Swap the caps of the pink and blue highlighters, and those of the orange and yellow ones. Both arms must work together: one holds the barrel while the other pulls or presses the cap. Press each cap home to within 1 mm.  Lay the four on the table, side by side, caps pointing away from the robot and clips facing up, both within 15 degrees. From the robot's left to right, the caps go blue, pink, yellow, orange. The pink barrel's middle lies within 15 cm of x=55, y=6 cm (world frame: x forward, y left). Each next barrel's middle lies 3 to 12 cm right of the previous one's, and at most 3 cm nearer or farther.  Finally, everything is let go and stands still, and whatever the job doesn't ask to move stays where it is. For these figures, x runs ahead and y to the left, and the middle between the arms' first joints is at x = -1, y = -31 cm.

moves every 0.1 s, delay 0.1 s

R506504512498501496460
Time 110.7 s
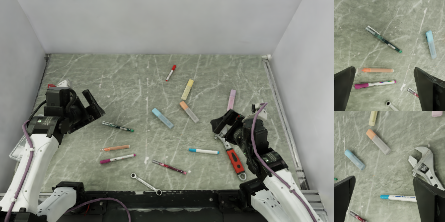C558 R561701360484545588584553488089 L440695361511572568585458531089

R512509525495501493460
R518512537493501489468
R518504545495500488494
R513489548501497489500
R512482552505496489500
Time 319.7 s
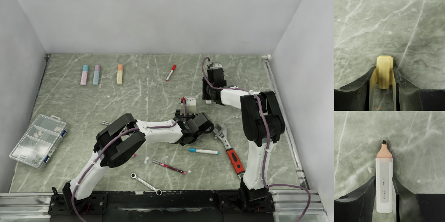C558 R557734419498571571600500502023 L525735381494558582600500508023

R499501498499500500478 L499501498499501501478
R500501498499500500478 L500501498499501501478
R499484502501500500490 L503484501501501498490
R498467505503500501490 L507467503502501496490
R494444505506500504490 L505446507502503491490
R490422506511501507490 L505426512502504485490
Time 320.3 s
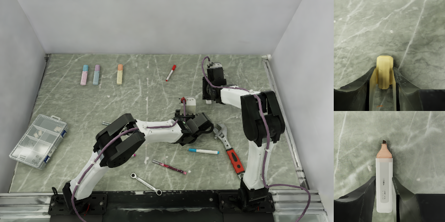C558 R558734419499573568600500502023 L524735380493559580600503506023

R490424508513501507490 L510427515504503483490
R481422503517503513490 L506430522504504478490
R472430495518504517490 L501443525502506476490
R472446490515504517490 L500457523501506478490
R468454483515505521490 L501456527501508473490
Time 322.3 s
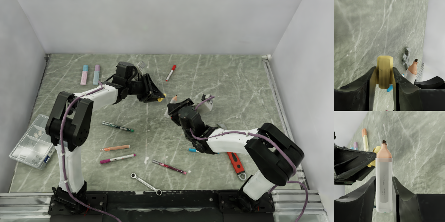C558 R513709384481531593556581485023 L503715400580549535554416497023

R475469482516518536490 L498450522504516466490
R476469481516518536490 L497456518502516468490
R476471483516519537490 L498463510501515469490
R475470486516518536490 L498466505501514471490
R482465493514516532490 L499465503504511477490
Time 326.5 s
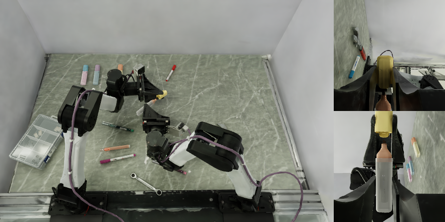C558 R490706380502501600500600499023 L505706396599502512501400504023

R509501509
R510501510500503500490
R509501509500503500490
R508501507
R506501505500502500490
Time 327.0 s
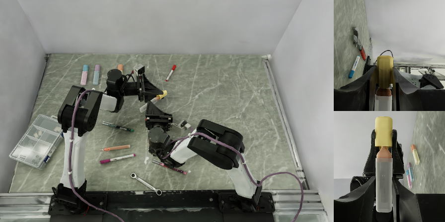C558 R493706384506501600500600499023 L505707396599502512501400504023

R506501505
R507501506500502500490
R509501507500503500490
R507501505
R505501504
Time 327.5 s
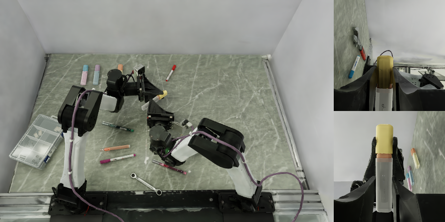C558 R495706385508501600499600499023 L505707396599502512501400505023

R504501503
R504501503
R504501503
R504501503
R504501503
R504502503
R504501502
R503501502
R503501502
R503501502
R503501501
R503501501
R503502501
R503502501
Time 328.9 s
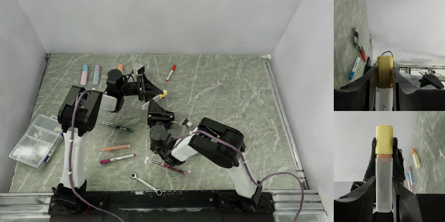C558 R495706386508501600499600499023 L505706397599501513501400504023

R503502501
R503502501
R503502501
R502502501
R502502501
R502502501
R502502501
R502502501
R502502500
R515503505499506499490 L497502494499504500490
R527503510499512499490 L494503489498506500490
R539504514499518499490 L492504484498509500490
R551505517499523498490 L491505477498513501490
R561506519499528498490 L489506473497515501490
R571507520498533498490 L487507469496518501490
R567506518498531498490 L487507470495517501490
R567506518498531498490 L487507470495517501490
R567506518498531498490 L487507470495517501490
R567506518498531498490 L487506470495517501490
R554505515499525499490 L490506475496514501490
R542504512499519499490 L492505480496511500490
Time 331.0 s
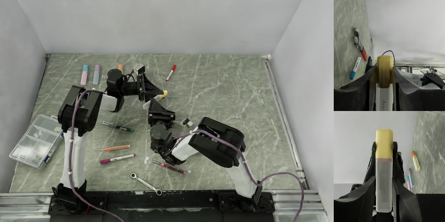C558 R496706387509501600499600499023 L505706396599501512501400502023

R542504512499519499490 L492504480496511500490
R533504510499515499490 L494504484496509500490
R525503507499512499490 L496503486496507500490
R520503506499509499490 L497503489496506500490
R520503506499509499490 L497503489497506500490
R515503504499507500490 L498503491497505500490
R512503503499505500490 L499503492497504500490
R509502502499504500490 L499502493497503500490
R506502501499503500490 L500502495497502500490
R503502500499502500490 L500502496497502500490
R501502499499500500490 L501502497497501500490
R498502498499499500490 L501501498497500500490
R497501498 L501501499497500500490
R498502498 L500501499497500500490
R498502498 L499501499497500500490
R498502498 L499501499497500500490
R498502498 L500501499497500500490
R498502498 L500501499497500500490
R498501498 L500501499497500500490
R498501498 L499501499497500500490
R498501498 L499501500497500500490
R498502498499499500522 L500501499497500500490
R498501498499499500522 L500501499497500500490
R498501498499499500521 L500501499497500500490
R489501493500495500500 L500501504497497500490
R484501490500493500500 L500501506498496500490
R484501490500493500500 L500502505498496500490
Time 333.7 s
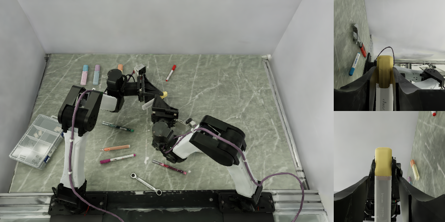C558 R500706389515501599499600499045 L505706395600501508501400503023

R487501492500494500500 L500502505499496500490
R491501495500496500500 L501502505499496500490
R495501498500497500500 L500502504500497500490
R506501490 L490503513502495503490
R515501480 L479504523505492506490
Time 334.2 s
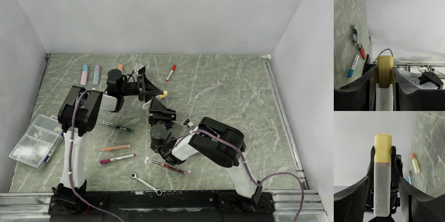C558 R497706387511501599499600499045 L505706396599501511501400504023

R516500480 L480504521505493506490
R521490475502500503500 L474500526508491508490
R525482473503502506500 L474493527512490510490
R530484470503502506500 L477489526514491511490
R523484480503503506500 L473484530517489514490
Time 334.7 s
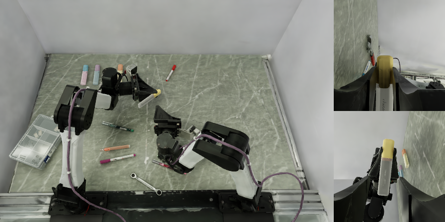C558 R503710378506503600505600496045 L497713403597511522510401505023

R515486492503504506500 L469481534519487517490
R510488499503505506500 L465482536520486520490
R509491500502504505500 L463484536519485522490
R509491500502504504500 L463486535518485523490
R508492500502504504500 L463488533517486524490
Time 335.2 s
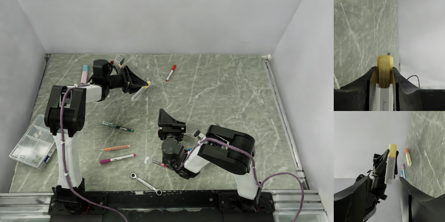C558 R506708374506502600502600498045 L485714415588526540530405495023

R508493500502504503500 L464488533517487525490
R506494500501503502500 L463485533517487526490
R504497500 L462483534517487526490
L461481534517488527490
L461479535516488528490
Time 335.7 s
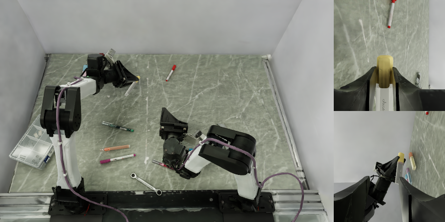C558 R508705374510501600498600500045 L473719425569543557557418492023

R499503500 L460479535515489528490
R499503500 L460481534514489529490
R499503500 L459485533513489529490
R499503500 L458490533511489530490
R499503500 L458495533509490530490
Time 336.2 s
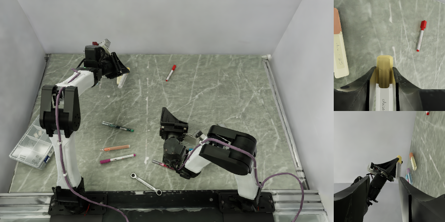C558 R508705374510501599498600500045 L460717437545553572581442493023

R499503500 L458501534507490530490
R499503500 L459507531505490531490
R499503500 L459511530504491531490
R499503500 L460511530503491531490
R499502500 L465515527503493527490
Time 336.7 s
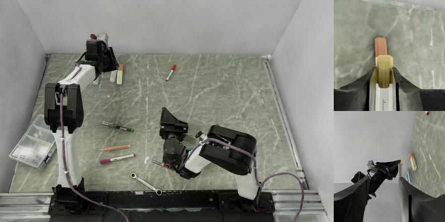C558 R508705374510501599499600499045 L446721448516559579596472502023

L471516521503495523490
L477516515502497519490
L483509515504498515490
L490496516506499510490
L495489516507500507490
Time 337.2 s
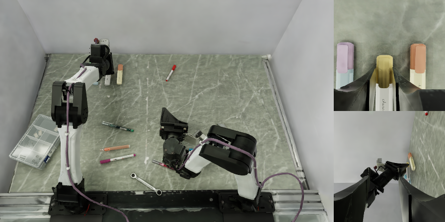C558 R508706374510501599499600499045 L436734452497564577600495508023

L499486516508501504490
L500489515507502503490
L501493513506502503490
L501495511505502502490
L501497510505502502490
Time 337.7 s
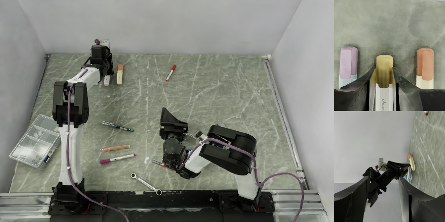C558 R508706374510501599499600499045 L435735454494562579600498509023

L502500508504502502490
L502501507503502502490
L501500505502502502490
L501500504
L501500503
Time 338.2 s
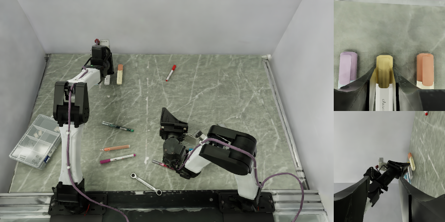C558 R508706374510501599499600499045 L435735455494559580600498509023

L502500503
L502500502
L502500502
L502500502
hold
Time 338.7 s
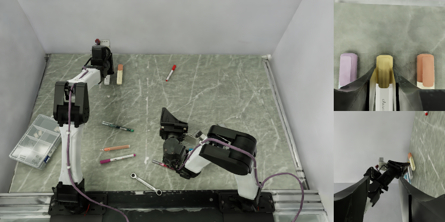C558 R508706374510501599499600499045 L435735456494558581600500508023

hold
L501500500500500500518
L501500499500500500518
L501500499500500500517
hold
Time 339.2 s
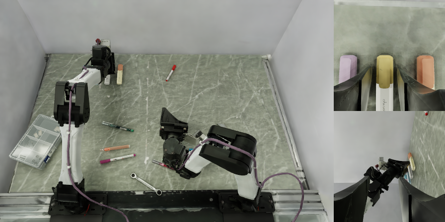C558 R508706374510501599499600499045 L435735456494558581600500508039

hold
hold
hold
hold
hold
L498486502502499500500
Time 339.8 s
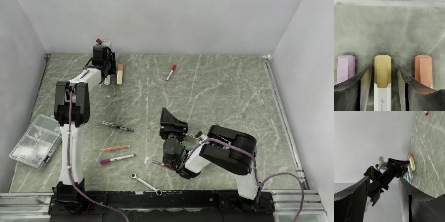C558 R508706374510501599499600499045 L435735456494558581600500507040

L497471504504499499500
L498450507507499499500
L498429509510499499500
L498430509510499499500
L496415499510500499500
L496424498510499499500
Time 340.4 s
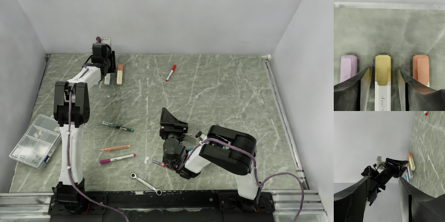C558 R508706374510501599500600499045 L436731456494558581600500507040

L494421487507499499500
L492433475504499499500
L489448462500499499500
L489459457498500499500
L489466456498500499500
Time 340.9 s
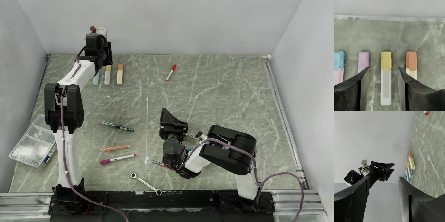C558 R508706374510501599500600499045 L435712449494556583600500507040

L487470457498500499500
L486474459498499499500
L488475471
L491483478500500499500
L493492483499500499500
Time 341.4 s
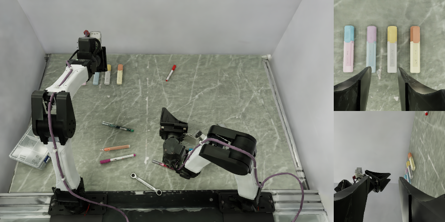C558 R508706374510501599499600499045 L433707435494561579600500508040

L493500483497500499500
L493499485
L493494487499500500500
L493490489
L494486492502500499500
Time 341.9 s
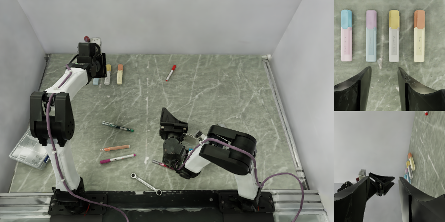C558 R508706374510501599499600499045 L432713430494566575600501507040

L493486492502500499500
L493486492
L494487492502500499500
L494485494
L495481498503500499500
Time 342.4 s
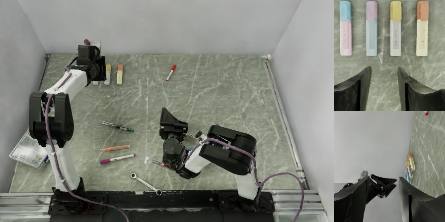C558 R508706374510501599499600499045 L431715427494568573600501507040

L495480498504500499500
L495480498504500499500
L495480499504499499500
L495482499504499499500
L497488499
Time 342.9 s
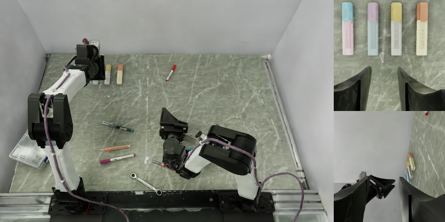C558 R508706374510501599499600499045 L431712427494567574600501507040

L500497499
L501504499
L501507499
L501506500
L501504501
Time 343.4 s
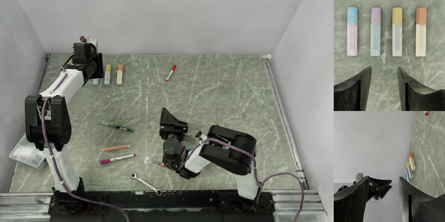C558 R508706374510501599499600499045 L430710427494565575600500508040

L501503501
L501503501
L501503501
L501503501
L501503501
L501503501
L501503501
L500503501
L500503501
L500502501
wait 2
L500498501
